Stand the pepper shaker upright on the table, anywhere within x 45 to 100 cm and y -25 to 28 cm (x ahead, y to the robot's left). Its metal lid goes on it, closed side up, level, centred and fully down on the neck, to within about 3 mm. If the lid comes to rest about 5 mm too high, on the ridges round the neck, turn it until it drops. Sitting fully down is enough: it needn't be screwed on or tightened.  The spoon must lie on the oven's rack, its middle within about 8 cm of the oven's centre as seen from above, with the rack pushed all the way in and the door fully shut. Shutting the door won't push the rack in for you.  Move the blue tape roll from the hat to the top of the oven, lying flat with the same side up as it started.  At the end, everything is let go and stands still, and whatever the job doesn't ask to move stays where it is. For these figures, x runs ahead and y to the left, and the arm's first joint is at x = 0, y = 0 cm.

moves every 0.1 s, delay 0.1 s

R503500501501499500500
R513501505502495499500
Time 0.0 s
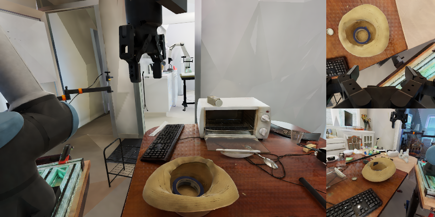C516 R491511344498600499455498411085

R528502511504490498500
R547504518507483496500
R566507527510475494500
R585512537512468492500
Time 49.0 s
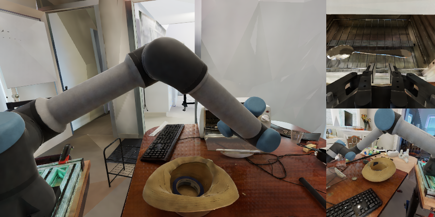C516 R595594461511564576599500486025

R498506502
R498505501
R499503501
R499503500
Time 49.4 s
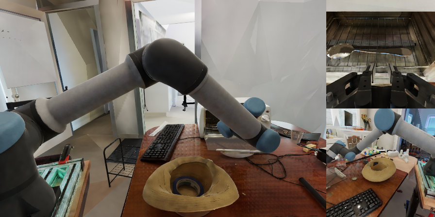C516 R595595461511564576599500486026

R499503500
R499503500
R499503500
R499503500
R499503500
R498503500
R498503500
R498503500
R500503497
R504505487499497500500
R510507472499495501500
R517510453498492501500
R523509435499490501500
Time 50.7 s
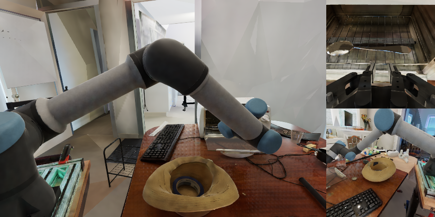C516 R596596459509565576599500488025

R526507419500488501500
R527504408502487501500
R526500402504487500500
R524494401506488500500
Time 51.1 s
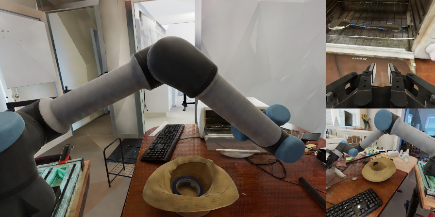C516 R600599444502566575600502496025

R521490405508489499500
R518486413509491498500
R515485426508493498500
R511485444507495498500
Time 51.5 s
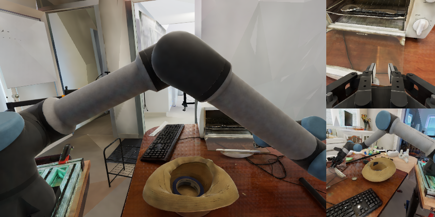C516 R605600419493561579600503507025

R508487463505497498500
R506489478503499498500
R505490487
R504491493
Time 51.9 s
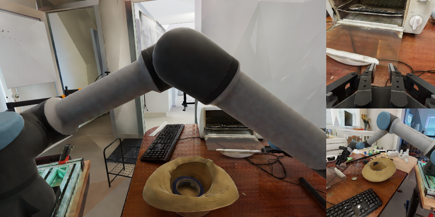C516 R607599409491558581599502510025

R504491495
R503492497
R502493498
R501495498
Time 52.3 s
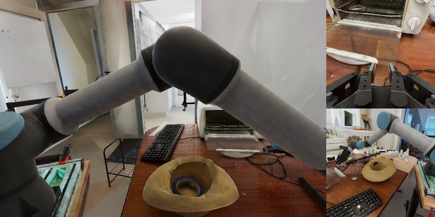C516 R608597408491557582599501510025

R500497499
hold
hold
hold
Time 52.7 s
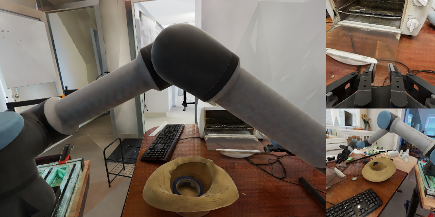C516 R608596407492557582600500510025

hold
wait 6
R500507501500500501475
R500513501500500501475
R500515501500500500475
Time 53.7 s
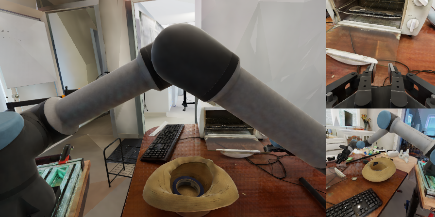C516 R608596407492557582600500510025

R500518501
R500520501500500500490
R501518500
R501520500
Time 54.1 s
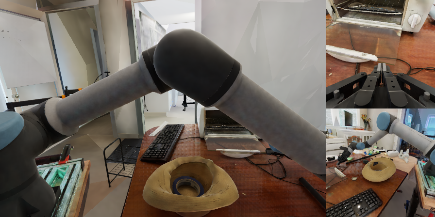C516 R608600407492557582600500510002

R501521500
R501518500
R501518503
R501518505
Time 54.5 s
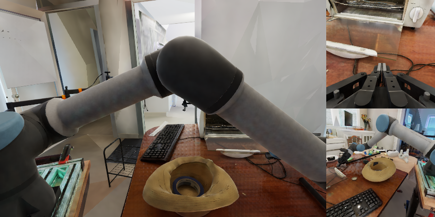C516 R608604407492557582600501510002

R502514511
R503511516
R503507515
R503504517
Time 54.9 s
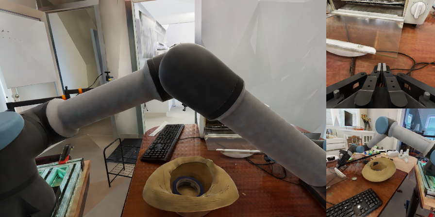C516 R608608409492557582600501510002

R503502519
R503501517
R503495515
R502489512
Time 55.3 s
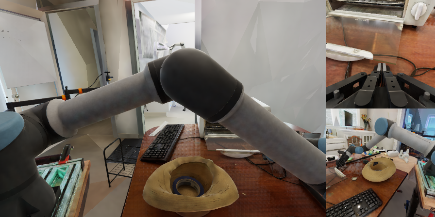C516 R608609414492557582600501510002

R502487509
R502482508
R502477508
R502476508500501499499
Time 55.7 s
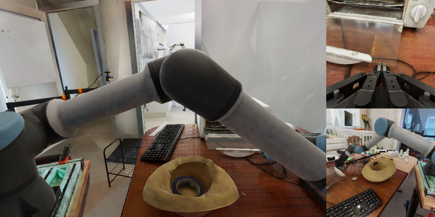C516 R609608415491557581600501510002

R502473508
R502472508
R501474508
R501473508501501499499
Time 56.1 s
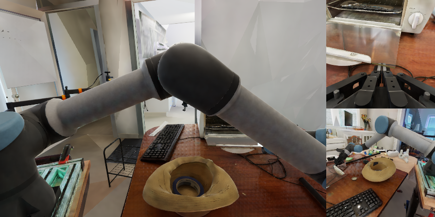C516 R609603416492558581600501509002

R501473509
R501475508
R501474510501502499499
R502473510
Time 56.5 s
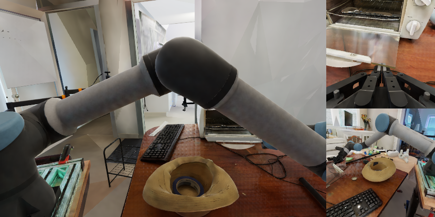C516 R609598418493557582600501508002

R502475510
R502474511
R502474512500501499499
R502476511
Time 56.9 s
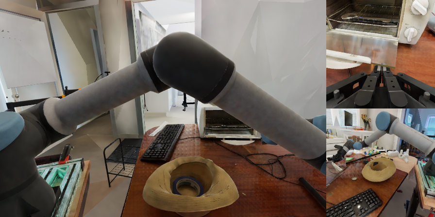C516 R609594420494557582600501506002

R502475513500502499499
R502475513
R502477513
R502477514
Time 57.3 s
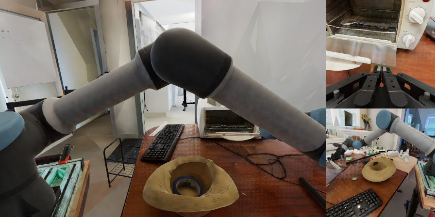C516 R610589422495558582600501505002

R502477515500501499499
R502478514
R502478515500501499499
R503477517501502499499
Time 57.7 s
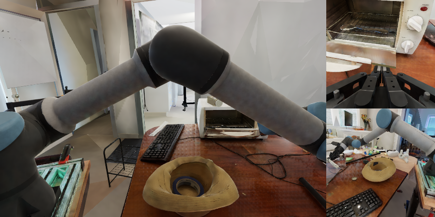C516 R610586425496558582600501504002

R503478516
R503478517
R504477518
R503479517
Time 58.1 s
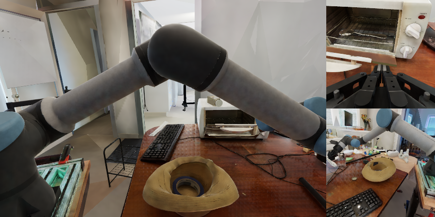C516 R610582428497557582600501503002

R504479519500501499499
R504479520
R503480519
R504480520500502499499
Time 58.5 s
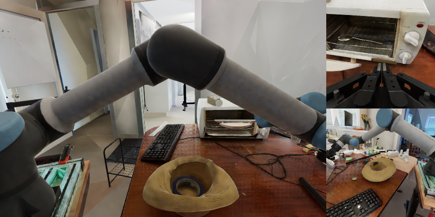C516 R611579432498558582600502502002

R504481521
R504483519
R504483520
R504485521501501499499
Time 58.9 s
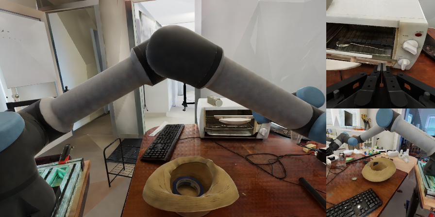C516 R611576436499558582600502500002

R503487519
R503489520501501499499
R503491519
R503492519500502499499
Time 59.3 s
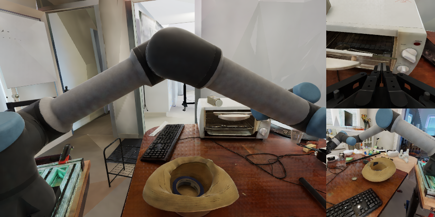C516 R612573441500557582600501499002

R502493516
R502494515
R502495514
R502495514
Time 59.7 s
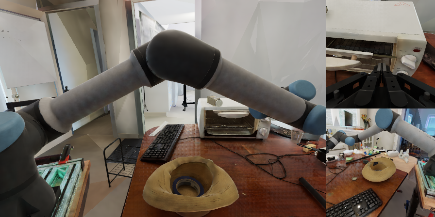C516 R613572444501558582600501498002

R502496514
R502496513
R502497512
R502497511
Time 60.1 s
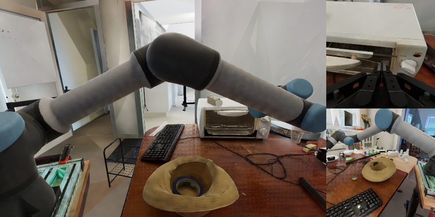C516 R613571447502558582600501498002

R502498510
R501498509500501500499
R501498507
R501499507
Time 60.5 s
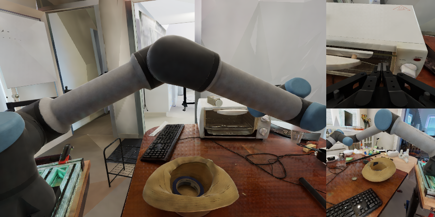C516 R613571449502558582600501497002

R501499507
R501499506
R501499506
R501499506
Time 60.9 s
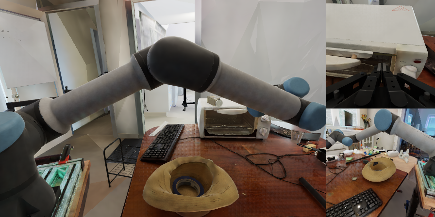C516 R614571451502558582600501497002

R501499506
R501499505
R501499505
R500499505
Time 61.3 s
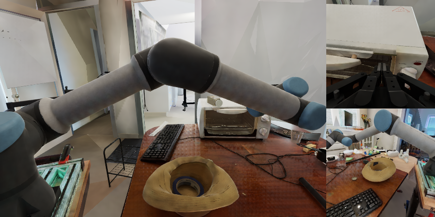C516 R614570452502558582600501497002

R500500505
R500500505
R500500506
R500500506
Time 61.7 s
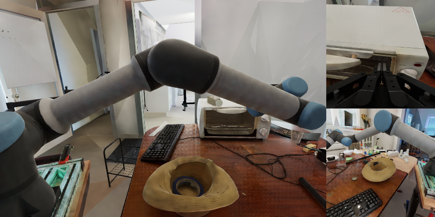C516 R614570453502558582600501497002

R500500505
R500500504
R500500503
R500500503
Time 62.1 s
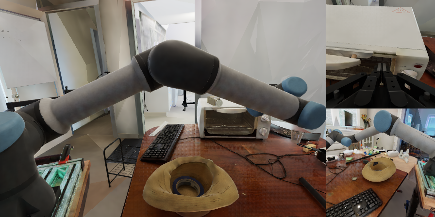C516 R614570453502558582600501497002

R500500503
R499500503
R499500502
R499500502
R499500502
R499500503
R499500502
R499500502
R499500502
R499501502
R498505501499499499499
R496511499497497498499
R494518496495494498499
R491527492492491497499
R487535488490488497499
R483541484488485496499
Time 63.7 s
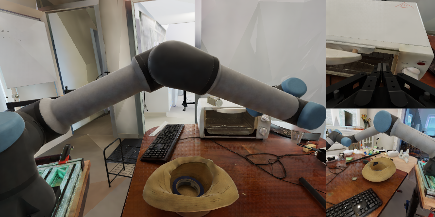C516 R613574452500561579600499501002

R479545480487482496499
R474549477486478496499
R468551473486475497499
R462552470486471498499
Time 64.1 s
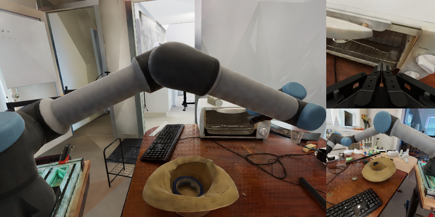C516 R608584448492569572599496515002

R456550466487468499499
R450548464489465501499
R445544461491462502499
R440539459493460504499
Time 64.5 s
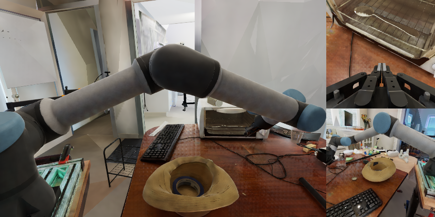C516 R598596440476577560592498540002

R437533457495459505499
R436526456498458507499
R435520456501458509499
R436513457503459511499
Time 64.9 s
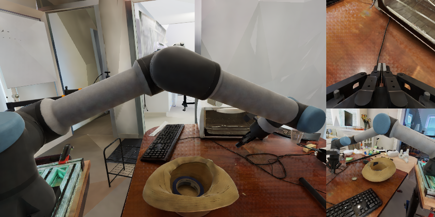C516 R584605430455578544573504568002

R439507458506461512499
R442502460507463513499
R447497463509466513499
R452494466509470513499
